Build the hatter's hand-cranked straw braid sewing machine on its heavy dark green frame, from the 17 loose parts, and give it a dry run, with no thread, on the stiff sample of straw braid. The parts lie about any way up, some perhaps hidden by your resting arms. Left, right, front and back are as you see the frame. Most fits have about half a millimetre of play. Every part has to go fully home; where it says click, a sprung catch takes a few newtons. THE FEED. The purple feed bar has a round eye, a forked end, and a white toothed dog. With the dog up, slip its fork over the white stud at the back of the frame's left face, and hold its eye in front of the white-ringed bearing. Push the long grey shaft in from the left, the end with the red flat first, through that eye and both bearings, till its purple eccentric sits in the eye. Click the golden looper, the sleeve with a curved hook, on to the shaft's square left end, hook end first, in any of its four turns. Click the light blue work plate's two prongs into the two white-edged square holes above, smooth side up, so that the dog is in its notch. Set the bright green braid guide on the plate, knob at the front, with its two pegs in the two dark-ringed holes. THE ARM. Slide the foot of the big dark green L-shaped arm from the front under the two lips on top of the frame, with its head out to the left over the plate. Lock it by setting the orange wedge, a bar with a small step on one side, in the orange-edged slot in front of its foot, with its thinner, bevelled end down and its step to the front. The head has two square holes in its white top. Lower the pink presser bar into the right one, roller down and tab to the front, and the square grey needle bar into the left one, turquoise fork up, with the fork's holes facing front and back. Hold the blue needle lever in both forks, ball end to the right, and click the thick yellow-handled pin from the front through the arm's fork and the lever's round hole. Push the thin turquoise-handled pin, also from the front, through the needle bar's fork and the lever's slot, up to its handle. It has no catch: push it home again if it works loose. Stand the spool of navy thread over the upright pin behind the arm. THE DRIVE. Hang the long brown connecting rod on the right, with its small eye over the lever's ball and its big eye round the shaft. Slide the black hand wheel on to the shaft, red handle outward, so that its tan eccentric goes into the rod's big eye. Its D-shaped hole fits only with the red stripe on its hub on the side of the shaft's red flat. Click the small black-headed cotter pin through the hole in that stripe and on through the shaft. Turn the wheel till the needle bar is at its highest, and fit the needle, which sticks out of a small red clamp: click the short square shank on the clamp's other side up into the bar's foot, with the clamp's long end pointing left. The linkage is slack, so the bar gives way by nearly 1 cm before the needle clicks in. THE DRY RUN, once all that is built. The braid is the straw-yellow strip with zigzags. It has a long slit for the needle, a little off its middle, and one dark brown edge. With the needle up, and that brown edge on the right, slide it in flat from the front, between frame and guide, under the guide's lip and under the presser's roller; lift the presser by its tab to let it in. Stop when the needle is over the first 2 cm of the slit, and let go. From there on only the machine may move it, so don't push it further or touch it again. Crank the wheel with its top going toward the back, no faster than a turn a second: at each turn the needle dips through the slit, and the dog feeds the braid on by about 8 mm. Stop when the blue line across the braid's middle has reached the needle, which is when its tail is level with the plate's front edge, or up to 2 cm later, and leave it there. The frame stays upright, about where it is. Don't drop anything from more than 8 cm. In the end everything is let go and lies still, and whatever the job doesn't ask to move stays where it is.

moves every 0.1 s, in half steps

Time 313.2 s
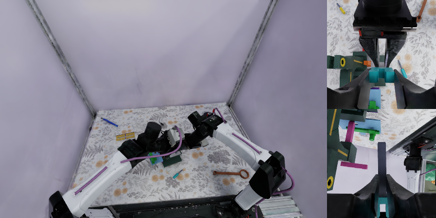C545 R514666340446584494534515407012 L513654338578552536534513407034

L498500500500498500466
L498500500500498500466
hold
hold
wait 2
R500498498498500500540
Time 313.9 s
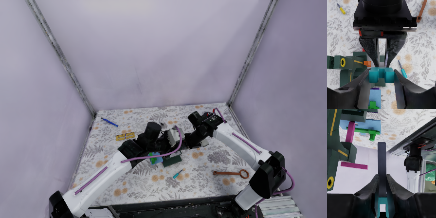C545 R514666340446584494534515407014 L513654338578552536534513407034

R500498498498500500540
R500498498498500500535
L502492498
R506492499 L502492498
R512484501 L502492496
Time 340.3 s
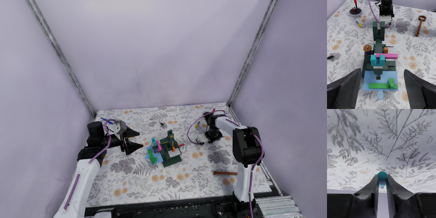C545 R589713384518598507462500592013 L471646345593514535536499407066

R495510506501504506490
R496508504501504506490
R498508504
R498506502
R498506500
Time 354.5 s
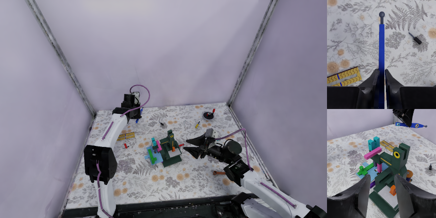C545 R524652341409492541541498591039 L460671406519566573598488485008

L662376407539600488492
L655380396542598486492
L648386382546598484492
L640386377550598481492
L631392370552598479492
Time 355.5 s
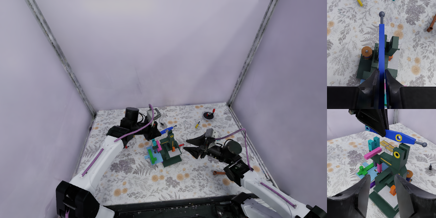C545 R524652341409492541541498591039 L495654358582544536545489412008

L538464500534526485492
L533460511531520487492
L529456511529516487492
L529458511527514489492
L527458511525514488492
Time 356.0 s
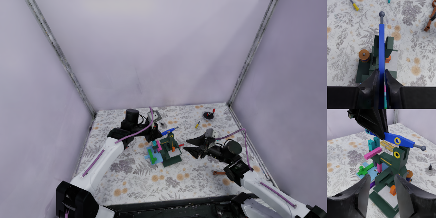C545 R524652341409492541541498591039 L496655357584542534541491409008

L525458510525514488492
L525460510523512490492
L519464510521508492492
L513472511517504494492
L507478511513502495492
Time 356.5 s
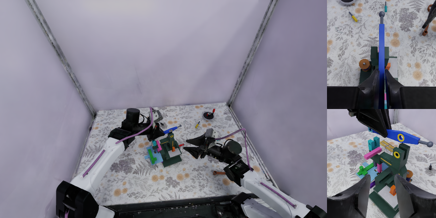C545 R524652341409492541541498591039 L500651358588535532535497407008

L501486510506500497492
L499492506
L498498504
L496500504
L496500504
L496500502
hold
L498508500500498500492
L498514500502498502492
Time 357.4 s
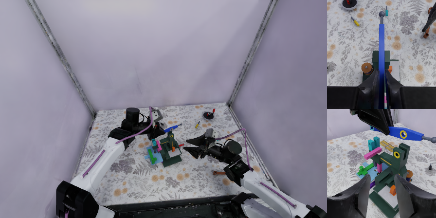C545 R524652341409492541541498591039 L500649358588533533535500406008

L498520500
L496526500504498502492
L494534499
L494534499
L494526499
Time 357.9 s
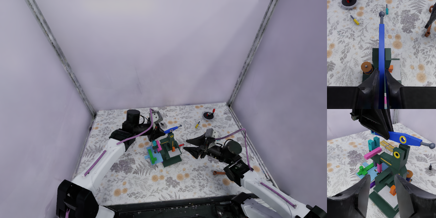C545 R524652341409492541541498591039 L500653359588533532535500406008

L494516499
L494512499
L494510499
L494512497
L492512497
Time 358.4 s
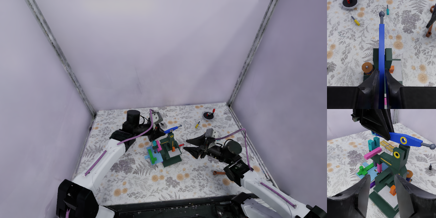C545 R524652341409492541541498591039 L500653359589533533534501406008

L492512497
L492510497
L496506500
L498504502
hold
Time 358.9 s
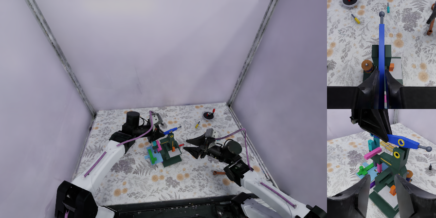C545 R524652341409492541541498591039 L500654358588533534535502406008

hold
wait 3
L502506500
L502510500500502500492
L502516498
L502518500498502500492
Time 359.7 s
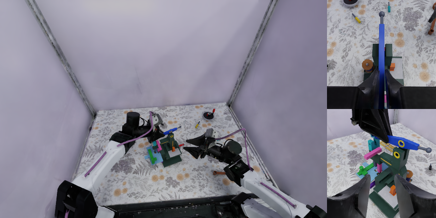C545 R524652341409492541541498591039 L499656358588534534535502407008

L502514498
L502506500
L502504500
L502504500
L502504500
L502504500
L504504498
L504504498
L504504498
L502504500
L502504500
L502504500
L502504500
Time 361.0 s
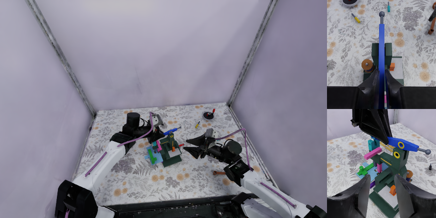C545 R524652341409492541541498591039 L500656358588533534535502406008

L500506500
L500504500
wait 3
L500506500
L500512500498500498492
L500518500496500498492
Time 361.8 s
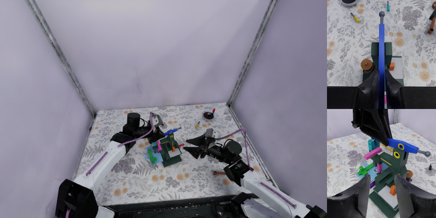C545 R524652341409491541541498591039 L500658358588533533535502406008

L500520500
L500518500496500500492
L498516500494498497492
L498512500
L498508500
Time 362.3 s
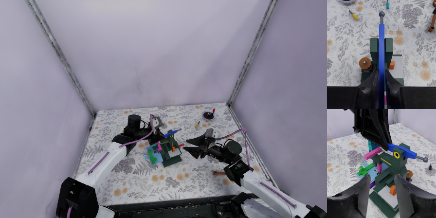C545 R524652341409491541541498591039 L500661358588533533534501406008

hold
hold
hold
hold
hold
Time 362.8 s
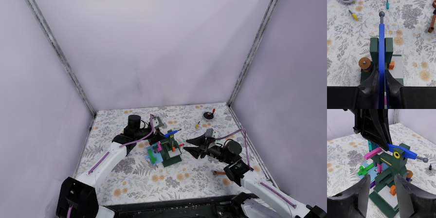C545 R524652341409491541541498591039 L500661358588533533535500406008

hold
hold
hold
hold
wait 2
R506498523494512501500
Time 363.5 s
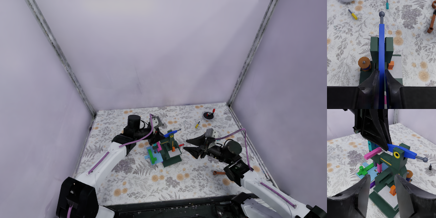C545 R524652341409491541541498591039 L500661358588533533535498406008

R510498547488522503500
R525500599475544506500
R537510638463564509500
R555524666457580510500
R572534676453590512500
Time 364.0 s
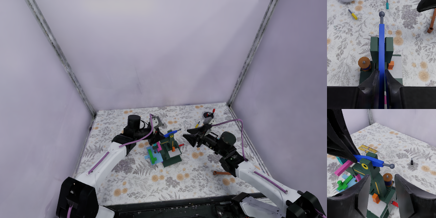C545 R527651361424495565564512576039 L500661358588533533535498406008

R582554673451596511500
R590570669451600511500
R592594655451604507500
R597612644451606503500
R604626626456614496500
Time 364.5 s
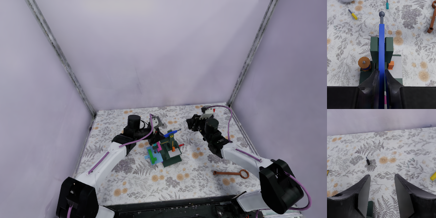C545 R539664392472517595593529522039 L500661358588533533535498406008

R610632609461616490500
R619640582470624481500
R621646558477628472500
R577638515480598462500
R532626481480568458500
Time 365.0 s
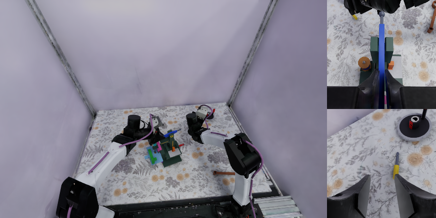C545 R554691409537532587589515457039 L500661358588533533535498406008

R515598471481538466500
R513572485486520475500
R528550503492514483500
R537538510495510487500
R533522509497508492500
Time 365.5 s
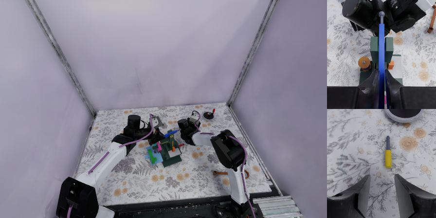C545 R553704408548533581586502449039 L500661358588533533535498406008

R528510505499506494500
R520504500499506494500
R514504497499504494500
R514506497497504494500
R516506498497504494500
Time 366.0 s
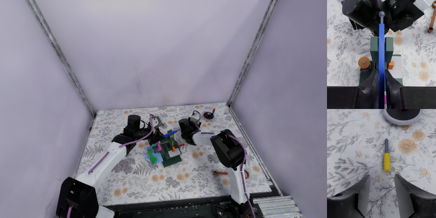C545 R554704409549532581585502448039 L500661358588533533535498406008

R515506495497504494500
R513506495497504494500
R508506497
R506506497
R502504498
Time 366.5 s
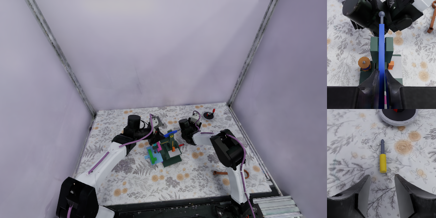C545 R556704409551531580584500446039 L500661358588533533535498406008

hold
hold
hold
R509514511
R514526521
R516528524
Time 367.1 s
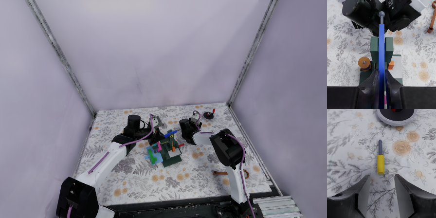C545 R558707409553532579583497445039 L500661358588533533535498406008

R511528527
R504518526506496505500
R495508530507494507500
R491508527507494507500
R491506527507492507500
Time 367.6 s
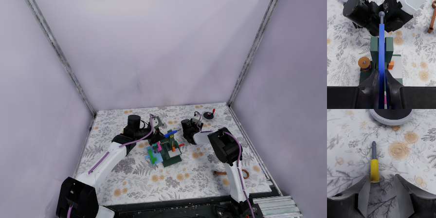C545 R562711412555531577582495443039 L500661358588533533535498406008

R488504523505492507500
R490506521505492507500
R490506521505492507500
R490506523505492509500
R488504519505492509500
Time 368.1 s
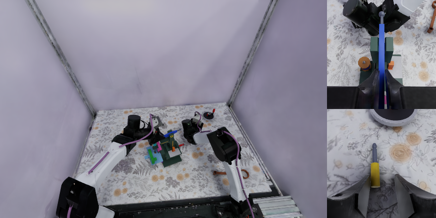C545 R563713414555531578582496443039 L500661358588533533535498406008

R486500517505492509500
R485498513503492506500
R483500510503492506500
R483500510503492506500
R485500511503492506500
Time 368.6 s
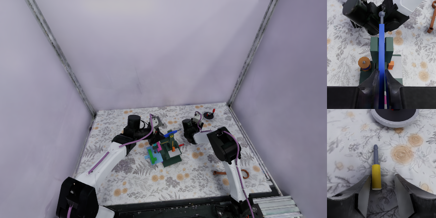C545 R562713415554531578583497444039 L500661358588533533535498406008

R485500509503494506500
R489498507502496504500
R494498503
R496498502
hold
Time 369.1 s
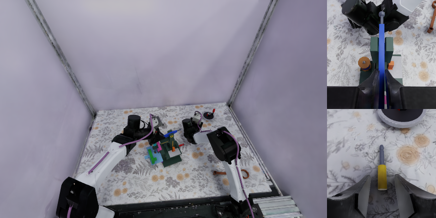C545 R561713416552531580584499446039 L500661358588533533535498406008

hold
R500500498500500500461
R500500498500500500462
R500500498500500500474
R500500498500500500489
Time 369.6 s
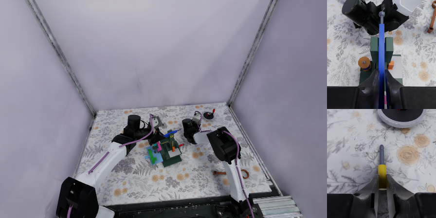C545 R561713416552531580584499446013 L500661358588533533535498406008

R500500498500500500489
R500500498500500500489
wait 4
R500492498
R502484498
R500470498
R500458498
R496428500
R492400499498498498490
R484344500499492494490
R478298502501488492490
R477272490499484488490
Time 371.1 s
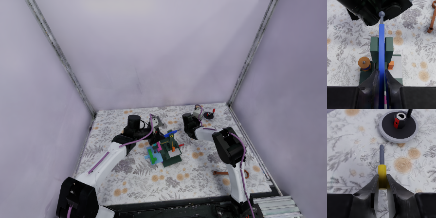C545 R560697417551532580585496448013 L500661358588533533535498406008

R472270475496482484490
R475288451490478477490
R478308436485476472490
R486324416481476468490
R491324405481476468490
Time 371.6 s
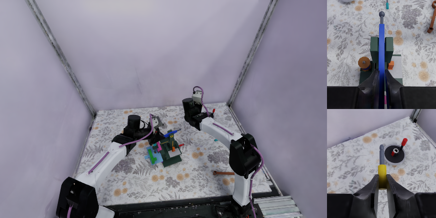C545 R554659411544528586590488458013 L500661358588533533535498406008

R493326389483474466490
R496328377483474466490
R497340363484472462490
R498352353484470460490
R495374339484468452490
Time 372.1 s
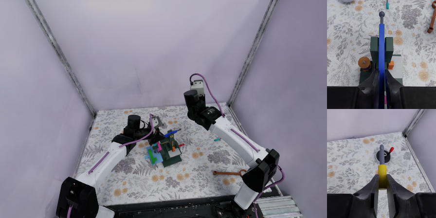C545 R549629391531526591593471477013 L500661358588533533535498406008

R494390331485468448490
R478420325490464439490
R466442326492462433490
R449494340496462431490
R437540359501466430490
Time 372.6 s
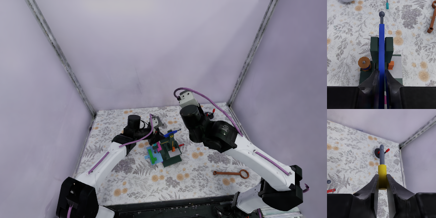C545 R535616359508522597583445506013 L500661358588533533535498406008

R432592387504472432490
R429610405510476441490
R437618420514480455490
R449612425519484468490
R466614436520486478490
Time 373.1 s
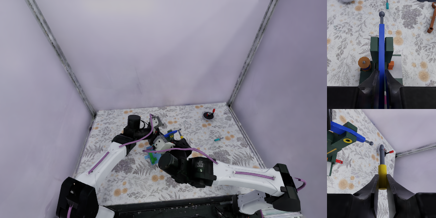C545 R518644340493521597552418522013 L500661358588533533535498406008

R475614447522488484490
R486582479519492494490
R494548503518498502490
R492504523513502509490
R493488531511504509490
